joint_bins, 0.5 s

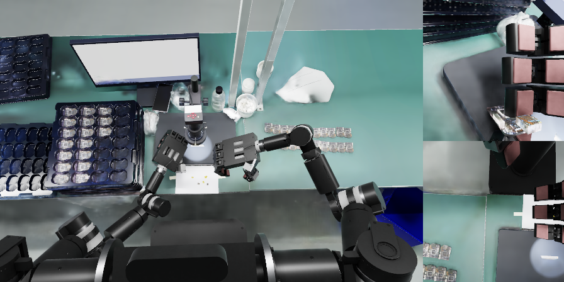R joints 142 -71 -127 -68 97 79 -64, 373 -190 230, -79 30 -54, 61 45 -65, 74, tips -30 89 165, -12 167 191, -17 191 168, -15 210 139. L joints 55 101 150 33 118 -32 60, 546 91 32, 23 -68 -70, -96 -28 -4, 0, tips -14 -101 156, -23 -89 112, -30 -107 88, -29 -126 64. Camera 60 -48 1466, 34 -2 -94, -4 -100 1

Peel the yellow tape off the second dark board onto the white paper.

128 128 128 128 128 128 128 162 128 128 128 128 128 128 128 128 128 128 128 128 125 132 127 116 138 125 117 0 128 128 128 128 128 128 128 128 128 128 128 128
